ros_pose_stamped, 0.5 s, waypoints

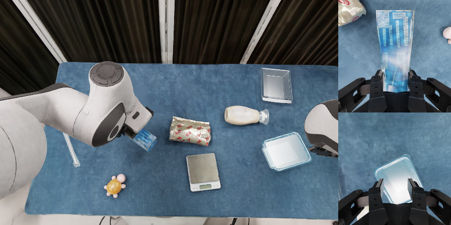R 384 -470 153, 0 0 -100, -98 19 0, 42. L 454 106 110, 0 2 -100, -78 62 2, 36. Camera 193 -24 856, 38 -1 -92, -2 -100 0
right_pose: {position: {x: 0.3838, y: -0.4699, z: 0.1529}, orientation: {x: 0.637, y: -0.770, z: 0.002, w: 0.000}}
right_gripper: {position: 0.0420}
left_pose: {position: {x: 0.4544, y: 0.1061, z: 0.1100}, orientation: {x: -0.434, y: 0.901, z: 0.011, w: 0.003}}
left_gripper: {position: 0.0360}

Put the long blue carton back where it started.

right_pose: {position: {x: 0.3838, y: -0.4698, z: 0.1528}, orientation: {x: 0.637, y: -0.770, z: 0.002, w: 0.000}}
right_gripper: {position: 0.0419}
left_pose: {position: {x: 0.4989, y: 0.1846, z: 0.0602}, orientation: {x: -0.394, y: 0.919, z: 0.001, w: 0.000}}
left_gripper: {position: 0.0363}
